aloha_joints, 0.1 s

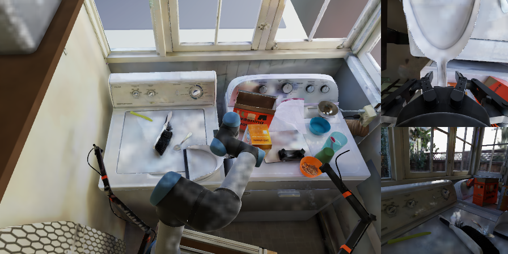R joints -209 -70 97 -121 -94 -125, 587 -195 108, 1 -9 -100, 99 10 0, 60. Camera -60 4 1242, 58 1 -81, 0 -100 -1
[-3.651, -1.215, 1.697, -2.106, -1.641, -2.186, 0.70]

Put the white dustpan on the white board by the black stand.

[-3.664, -1.187, 1.746, -2.181, -1.642, -2.179, 0.70]
